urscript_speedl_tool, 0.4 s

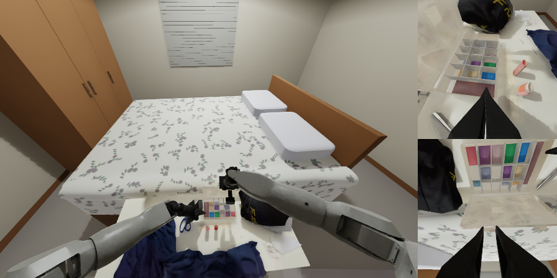R 103 708 414, -1 95 31, -100 -1 1, 23. L -34 836 313, 79 60 12, 14 2 -99, 0. Base. Camera 879, 0 64 77, 100 0 0

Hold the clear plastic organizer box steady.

speedl(in_tool([-0.033, 0.000, 0.012, 0.00, 0.00, 0.00]), a=5) # right
rq_move(197) # right
speedl(in_tool([0.001, 0.000, 0.000, 0.00, 0.00, 0.00]), a=5) # left
rq_move(255) # left
set_base([0.000, 0.000, 0.000])
